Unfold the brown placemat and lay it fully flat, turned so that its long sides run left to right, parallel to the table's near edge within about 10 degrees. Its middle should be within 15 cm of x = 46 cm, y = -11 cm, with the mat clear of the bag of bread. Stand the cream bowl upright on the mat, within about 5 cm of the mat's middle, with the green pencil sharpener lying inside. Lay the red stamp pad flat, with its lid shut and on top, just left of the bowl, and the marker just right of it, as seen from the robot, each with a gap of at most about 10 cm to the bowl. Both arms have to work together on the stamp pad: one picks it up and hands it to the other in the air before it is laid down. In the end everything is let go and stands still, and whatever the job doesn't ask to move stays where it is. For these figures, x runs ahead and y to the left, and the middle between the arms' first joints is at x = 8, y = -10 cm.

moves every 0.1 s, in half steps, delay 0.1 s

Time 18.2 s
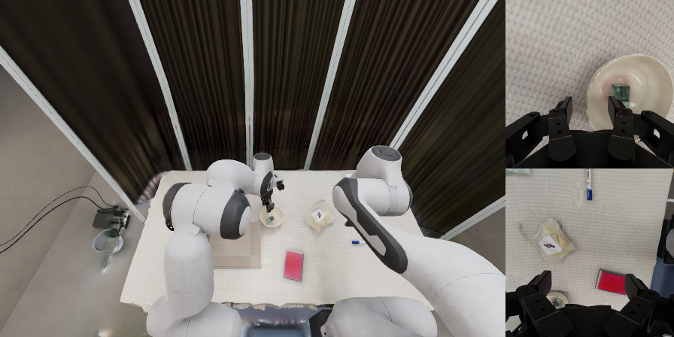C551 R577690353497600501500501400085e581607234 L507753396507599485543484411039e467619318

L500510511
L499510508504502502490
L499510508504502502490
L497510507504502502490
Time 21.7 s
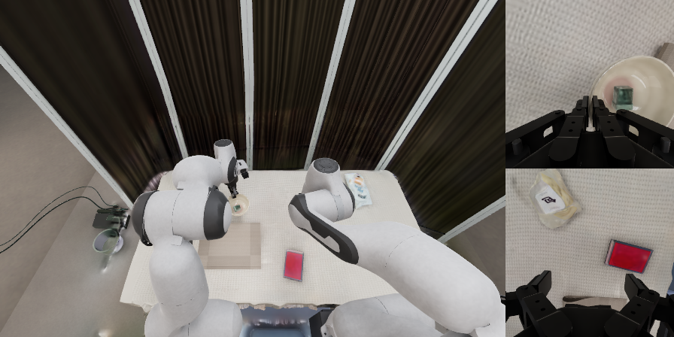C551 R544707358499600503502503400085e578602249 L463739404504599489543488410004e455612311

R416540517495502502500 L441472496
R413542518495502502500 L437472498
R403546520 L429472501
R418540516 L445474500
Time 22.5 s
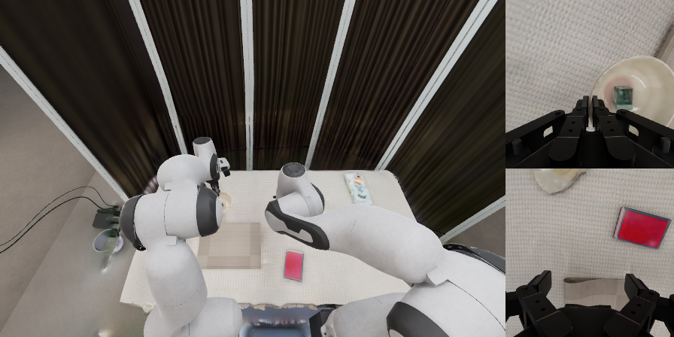C551 R522716361498600502501502400085e573599266 L442737405504599489543488411004e450612311

R419544519 L439484508
R419546521 L437486509496500494496
R411550522 L429488512495502496496
R426542519 L443490510496502494496
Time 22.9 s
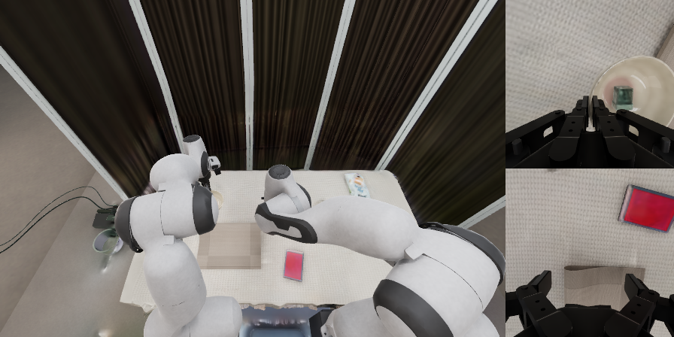C551 R511721363498600501501501400085e570600276 L432735406504599489543488411004e447613311

R419546519496498498500 L440490513
R417548520 L435490513
R407550522 L428488514
R422544518 L442488512
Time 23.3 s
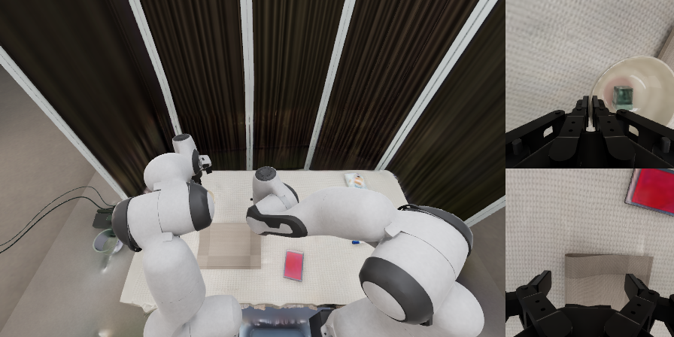C551 R501726364499600501502501400085e566602286 L421734407504599488543488410004e444614313

R418546518 L440488513
R417548520 L437488514
R409550523 L427486516
R422544518 L442488513
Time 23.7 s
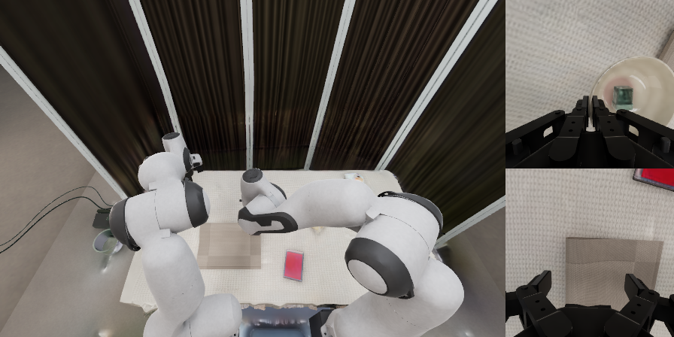C551 R490731366499600500502500400085e563605296 L411734408504599488543488411004e441616314

R419548519 L465490511
R416552522 L490492509
R414552525501500498500 L506492505
R425548521 L511492505
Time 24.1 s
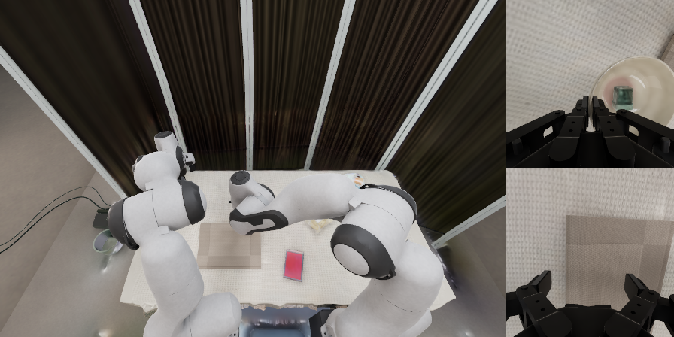C551 R480736367499600500502500400085e558610304 L404733409504599488543487411004e439618316

R432548520 L509492504
R444544519 L507494503
R452538520 L504498502
R459534519
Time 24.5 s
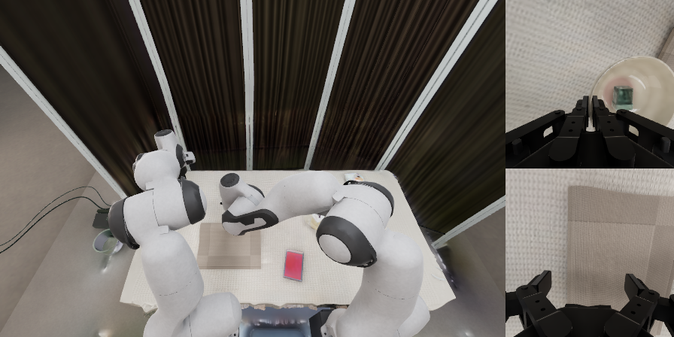C551 R470742368498600499503499400085e553615311 L405732410505599487542486410004e439618316

R467528516
R472526514
R475522511
R478522510
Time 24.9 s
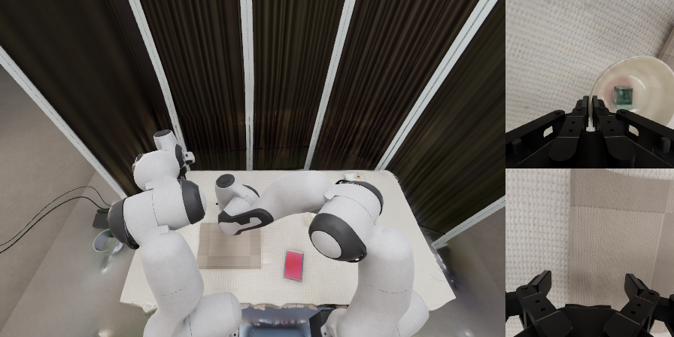C551 R465745370497600499503499400085e550619314 L405732410506599487542485410004e439618316

R480520511501500494500
R480522511501500494500
R484518511
R487516510
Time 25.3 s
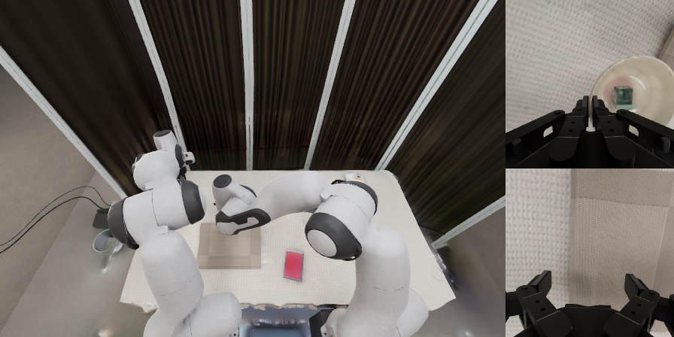C551 R463746370498600499503499400085e548621315 L405732410507599487542485410004e439618317

R492514508
R497512507
R499510508
R499510508
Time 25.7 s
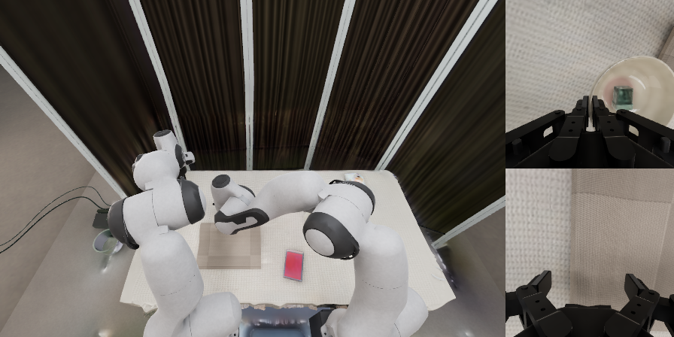C551 R462747370498600499503499400085e547622316 L405732410507599487542485410004e439618317

R498510505
R497508503
R497506501
hold
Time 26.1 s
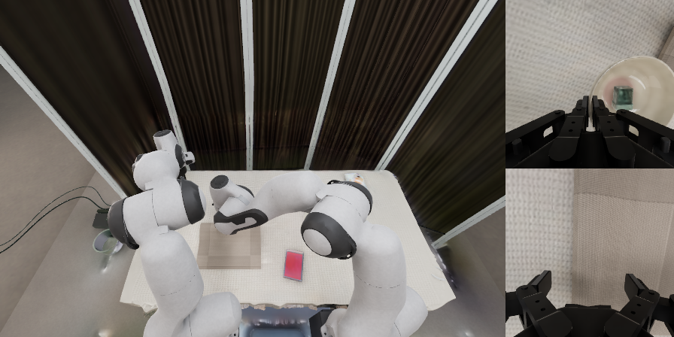C551 R462748371500600499503499400085e546623316 L405732410507599487542485410004e439618317

hold
hold
R502496501
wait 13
R503528499
R504558500500502500500
R504564500
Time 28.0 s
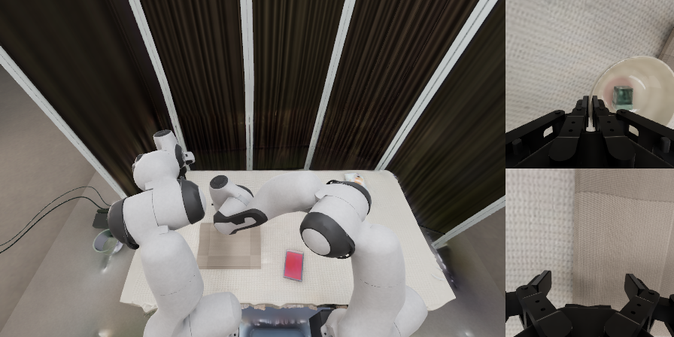C551 R462749371500600500502500400085e546623317 L405732410507599487542486410004e439618316

R498578499
R492582499
R487570499501502503460
R486556498501502503460
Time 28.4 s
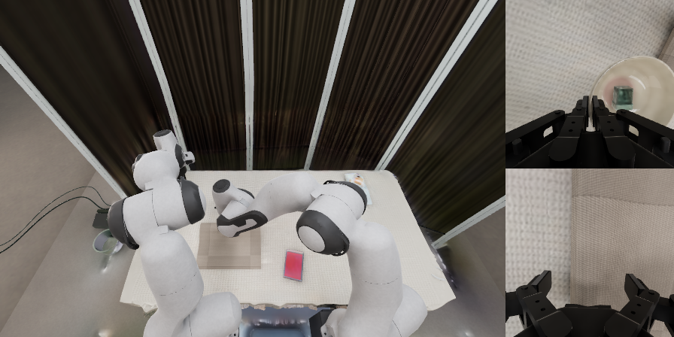C551 R464757371502600499502499400084e544626319 L405732410507599487542486410004e439618316

R485536500503502503460
R483520503503500503460
R485512504503500503460
R486510502501500503460
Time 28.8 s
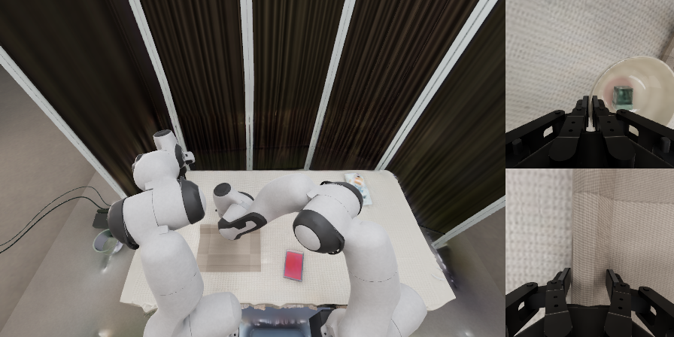C551 R464761371501600499502499400035e543628320 L405732410507599487542486410004e439618316

R487510501501500503472
R487508499501500503487
R489508500501500503487
R488506501501500503488
